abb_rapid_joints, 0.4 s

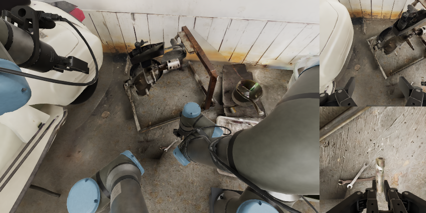R joints -42 -113 -138 -23 97 51, 328 -73 106, -11 1 -99, -6 -100 0, 18. L joints -46 -53 -110 -85 72 41, 372 340 617, 49 2 -87, 0 -100 -2, 88. Camera 73 0 939, 49 10 -87, 11 -99 -5
T_ROB_R: MoveAbsJ [-42.0,-112.7,-138.4,-22.7,96.5,51.2], vmax, fine, tool0;
T_ROB_R: g_MoveTo 17.8;
T_ROB_L: MoveAbsJ [-45.5,-53.2,-109.7,-85.3,72.1,40.7], vmax, fine, tool0;
T_ROB_L: g_MoveTo 87.6;

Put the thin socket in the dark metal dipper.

T_ROB_R: MoveAbsJ [-67.5,-104.1,-133.3,-38.4,98.5,39.1], vmax, fine, tool0;
T_ROB_R: g_MoveTo 0.0;
